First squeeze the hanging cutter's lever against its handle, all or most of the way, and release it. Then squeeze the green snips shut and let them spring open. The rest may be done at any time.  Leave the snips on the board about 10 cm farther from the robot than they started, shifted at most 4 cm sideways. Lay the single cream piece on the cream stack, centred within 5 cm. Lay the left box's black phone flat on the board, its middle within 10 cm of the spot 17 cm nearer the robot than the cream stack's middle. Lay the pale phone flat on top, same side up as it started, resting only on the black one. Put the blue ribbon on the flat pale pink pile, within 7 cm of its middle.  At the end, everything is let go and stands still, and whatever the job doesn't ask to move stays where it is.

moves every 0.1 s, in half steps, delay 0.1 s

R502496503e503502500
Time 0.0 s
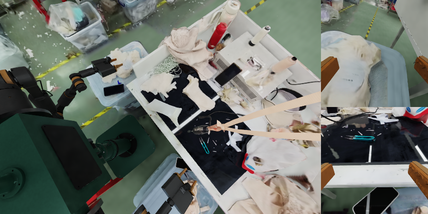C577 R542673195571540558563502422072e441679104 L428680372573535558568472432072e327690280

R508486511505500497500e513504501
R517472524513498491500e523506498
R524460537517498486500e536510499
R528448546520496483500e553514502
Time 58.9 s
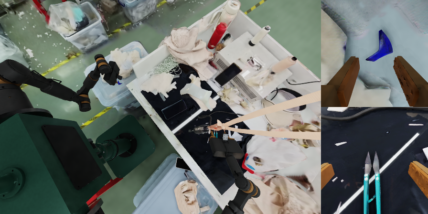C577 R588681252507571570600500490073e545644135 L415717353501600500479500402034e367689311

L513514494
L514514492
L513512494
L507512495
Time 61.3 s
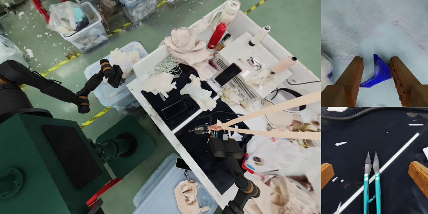C577 R588681252507571570600500490073e545644135 L418723351500600499478499402024e366690309

L500478500
L501476502
L500476500
L502486499
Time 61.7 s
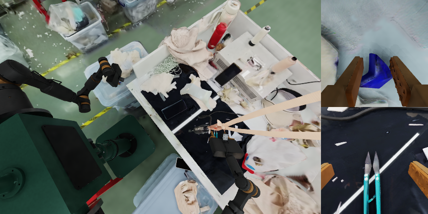C577 R588681252507571570600500490073e545644135 L417718351500600499478499402024e368689310

L503496500
hold
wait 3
L507490495500498497500e504498502
L526466484500496493500e516496506
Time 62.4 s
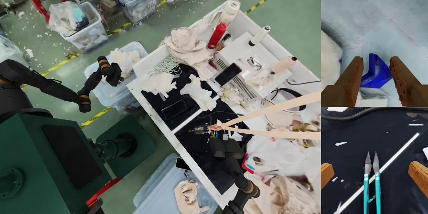C577 R588681252507571570600500490073e545644135 L418717351501600500478500402024e369689311

L547438469501496487500e531490512
L559412456499496481500e543484516
L560396446499496478500e553480519
L554388442501496477500e557476521
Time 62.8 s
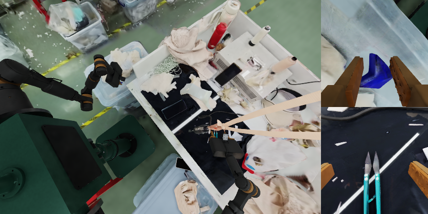C577 R588681252507571570600500490073e545644135 L429699341513599499483502401024e377686314

L542388438498498477500e558472520
L528394443499500478500e557470518
L514410451502500482500e552470515
L507428461501500484500e544474513
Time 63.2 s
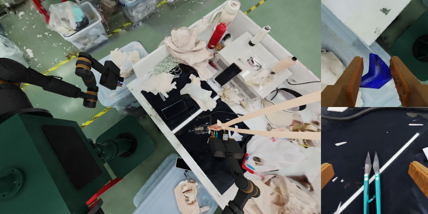C577 R588681252507571570600500490073e545644135 L435677329528596499485503401024e388680317

L502448472502500489500e531478510
L500468483503502493500e521486505
L501490494e506496501
hold
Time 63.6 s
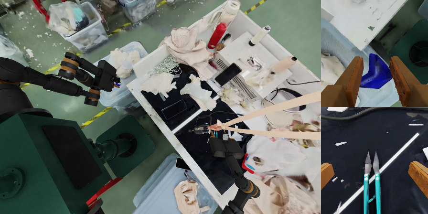C577 R588681252507571570600500490073e545644135 L435670325533594499485505401024e394677319

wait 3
L504498502e503498500
L516498501e507494503
L534498500501500502500e512490506
L550498501502502503500e517484510
L563498502503502505500e523480511
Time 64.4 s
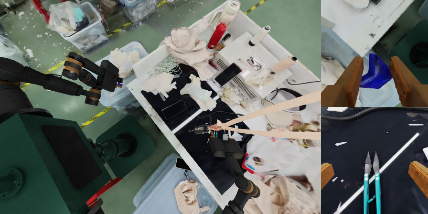C577 R588681252507571570600500490073e545644135 L442670325532595500484505401024e397675320

L573500502505500507500e526476513
L581502504503502505500e528472515
L586506508503502505500e530470515
L590508510502500506500e533466516
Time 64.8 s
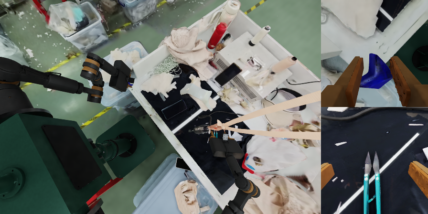C577 R588681252507571570600500490073e545644135 L460670325529596502483507402024e402669323

L590512510500500507500e533462516
L588516514500500507500e533460516
L583520517499498506500e530460515
L576522517497496507500e529460514
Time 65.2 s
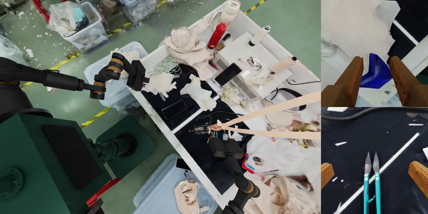C577 R588681252507571570600500490073e545644135 L479674328524597502483506402024e409661326

L569524518497496507500e528460512
L563524519497496507500e527462510
L553524519496496505500e523464508
L544522518496496505500e519468509
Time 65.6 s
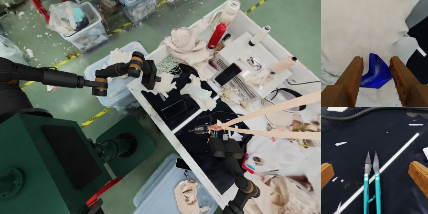C577 R588681252507571570600500490073e545644135 L493680332520598499485502401024e415653328

L535518515498496504500e517470507
L526514513497496502500e512478504
L519510509e510484503
L512506506e504490502
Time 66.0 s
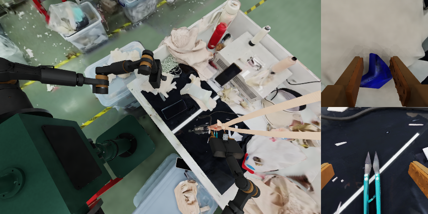C577 R588681252507571570600500490073e545644135 L499683334518598497488500401024e418648330

L504502502e503496500
hold
hold
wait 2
L500508500500500500490
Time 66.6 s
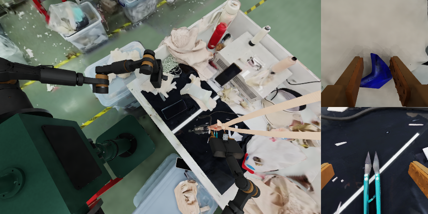C577 R588681252507571570600500490073e545644135 L500684335518598498488500401024e418647330

L498516501
L498510501500500500512
L500504500500500500512
L500500500500500500507
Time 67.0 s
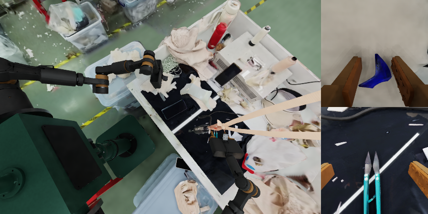C577 R588681252507571570600500490073e545644135 L500685334518598497488499401034e418648330

hold
hold
hold
L500490500500500500537
L500478500500500500537
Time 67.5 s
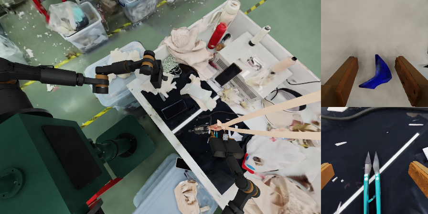C577 R588681252507571570600500490073e545644135 L500685334518598497488499401044e418647330

L498474501500500500528
L498472501500500500516
L500474500500500500505
L500472500
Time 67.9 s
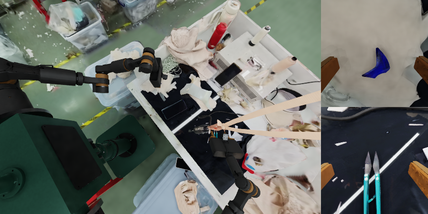C577 R588681252507571570600500490073e545644135 L499679335517598498488500401072e419645330

L497472500
L498474501
L500486500
L502496499
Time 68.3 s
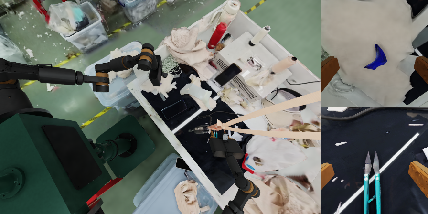C577 R588681252507571570600500490073e545644135 L499674335518598498488500401072e420643331

hold
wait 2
R498500501503502500500e497504495
R492506506509504499500e489516488
R484512509515506497500e479530478
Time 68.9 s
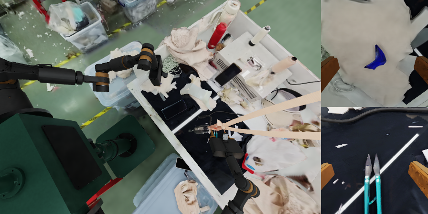C577 R587681253508569572599499489073e543647134 L499674335518598498488500401072e420643330

R476512512523508498500e470542468
R470510509529512499500e460550457
R466504500533514499500e450554450
R464490491538516498500e441556441
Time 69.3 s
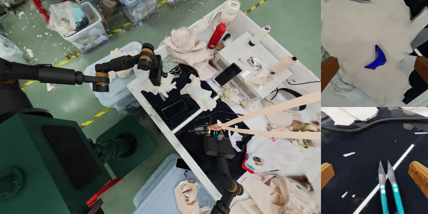C577 R582682255516551584598500481073e535656125 L499674335518598498488500401072e420643330

R465476478538520498500e436550437
R465464464540522498500e432544431
R470456450540522498500e429536430
R470448440539522499500e430528432
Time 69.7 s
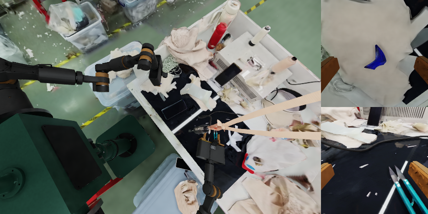C577 R575674248532523592594506466073e522665112 L499674335518598498488500401072e420643330

R477442436536520499500e436518437
R481444435532518497500e444510444
R483450441526516499500e448508454
R487464453519512499500e459508470
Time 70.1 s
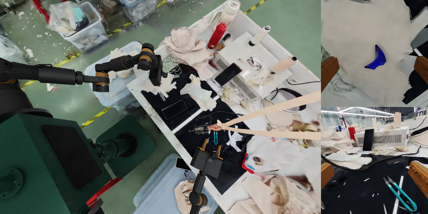C577 R571661235545500589588514455073e511668101 L499674335518598498488500401072e420643330

R494476470512508499500e475504481
R497492490e493500493
hold
hold
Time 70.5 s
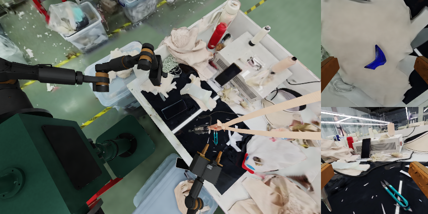C577 R571658231548495587587515453073e506668097 L499674335518598498488500401072e420643330

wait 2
R488500501504500502500e498498497
R463506504511502505500e477512499
R435516502517506510500e442532504
R418524492521514519500e409544506
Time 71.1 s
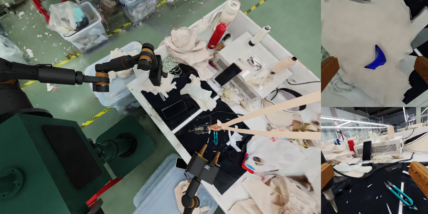C577 R564659231551490585585522452073e499671097 L499674335518598498488500401072e420643330

R413534474521526527500e381546505
R415548450520536535500e354540505
R425566428510542542500e339524504
R430584408500548549500e333506503
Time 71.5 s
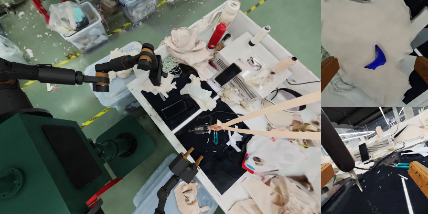C577 R547669220574494567562546436073e472678098 L499674335518598498488500401072e420643330

R428600394491550553500e334488505
R424604392484544553500e348474507
R421594406480536548500e373466507
R432572425482526537500e405468508
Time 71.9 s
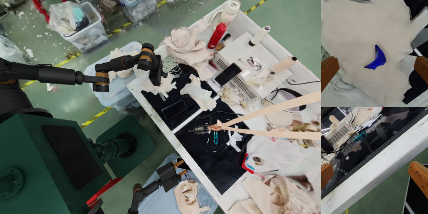C577 R531690198587531537517553417073e443676099 L499674335518598498488500401072e420643330

R457540457492514523500e443478503
R484514484497506510500e480492502
R496502498
hold
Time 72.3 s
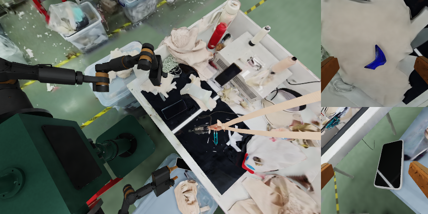C577 R526695193586542530506551414073e433673101 L499674335518598498488500401072e420643330

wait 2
R505508497494502499500e501506509
R517528493479510495500e497522541
R524548495462520495500e494540588
R521554502450526499500e495548624
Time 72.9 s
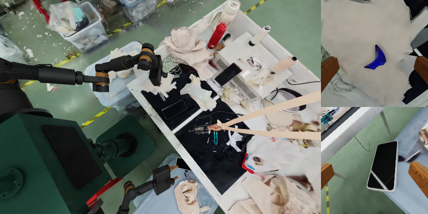C577 R528701191589544516500535406073e432677111 L499674335518598498488500401072e420643330

R512550514445526502500e498544643
R497538527445524509500e499530648
R485520538452520512500e504516637
R478508538464514511500e504504610
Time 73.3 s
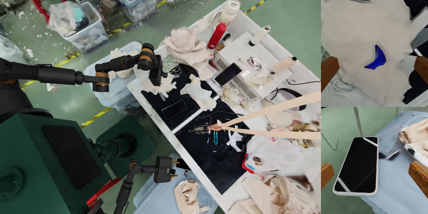C577 R528709195586547480481494402073e432684137 L499674335518598498488500401072e420643330

R485500528479506508500e502500562
R495498513495502503500e500498524
hold
hold
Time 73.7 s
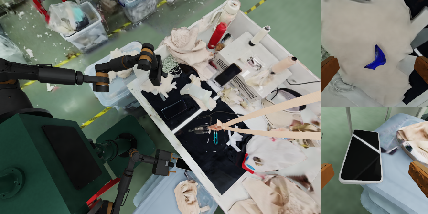C577 R527709198584548474479484404073e433685149 L499674335518598498488500401072e420643330

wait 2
R514510502e511504505
R540528508e532512514
R544530510e536514516
R522512504e519506509
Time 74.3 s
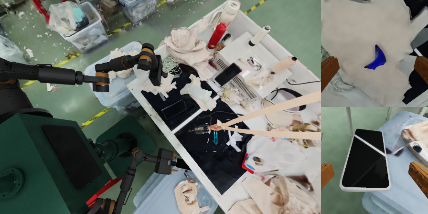C577 R533713199584548473478484404073e436686150 L499674335518598498488500401072e420643330

R504502499
hold
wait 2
R505510504
R507520507
